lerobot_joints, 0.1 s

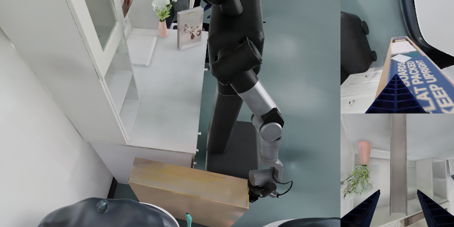R joints 31 -54 -42 -40 -138 103 -25, 116 -555 212, 78 46 -42, -50 87 0, 75. L joints 33 21 16 -37 96 31 22, -203 443 -201, 1 2 -100, 13 99 2, 0. Camera 105 837 1069, 12 -56 -82, -99 -15 -4
{"right_j1.pos": 30.5, "right_j2.pos": -54.4, "right_j3.pos": -41.7, "right_j4.pos": -39.6, "right_j5.pos": -138.1, "right_j6.pos": 102.5, "right_j7.pos": -24.7, "right_grip.pos": 72, "left_j1.pos": 33.2, "left_j2.pos": 20.6, "left_j3.pos": 15.7, "left_j4.pos": -37.4, "left_j5.pos": 96.4, "left_j6.pos": 30.9, "left_j7.pos": 22.1, "left_grip.pos": 0}

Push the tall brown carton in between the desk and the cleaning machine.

{"right_j1.pos": 30.5, "right_j2.pos": -54.4, "right_j3.pos": -41.7, "right_j4.pos": -39.6, "right_j5.pos": -138.1, "right_j6.pos": 102.5, "right_j7.pos": -24.7, "right_grip.pos": 73, "left_j1.pos": 34.9, "left_j2.pos": 20.2, "left_j3.pos": 13.2, "left_j4.pos": -43.0, "left_j5.pos": 93.9, "left_j6.pos": 29.5, "left_j7.pos": 17.3, "left_grip.pos": 0}
